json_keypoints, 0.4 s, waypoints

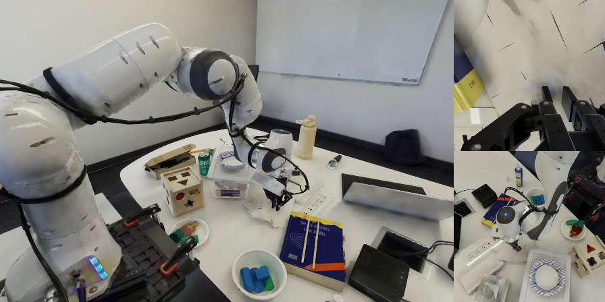R 651 -84 13, -1 -2 -100, 3 100 -2, 18. Camera -11 -472 650, 63 64 -44, 71 -71 -2
{"arm": {"points": [652.8, -81.5, 133.2, 650.6, -103.3, 13.8, 651.9, -65.5, 12.8]}}

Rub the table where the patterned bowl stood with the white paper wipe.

{"arm": {"points": [665.3, -75.7, 134.3, 663.4, -85.1, 14.3, 664.9, -65.1, 14.4]}}
